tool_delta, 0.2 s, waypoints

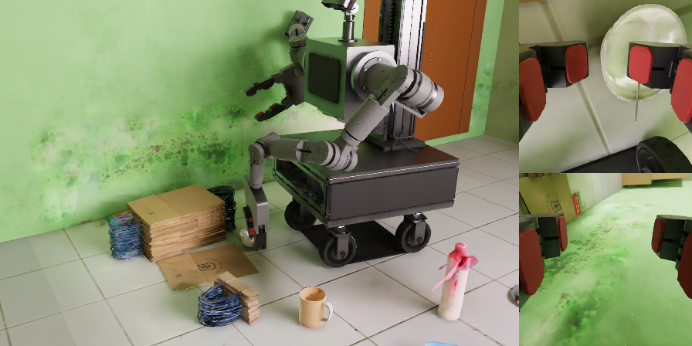R -28 521 2314, -88 38 -29, -37 -92 -11, 106. L -15 967 1858, -1 94 34, -22 -34 92, 24. Camera 994, 0 34 94, 100 0 0

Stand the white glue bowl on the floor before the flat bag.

L498505487500500499539
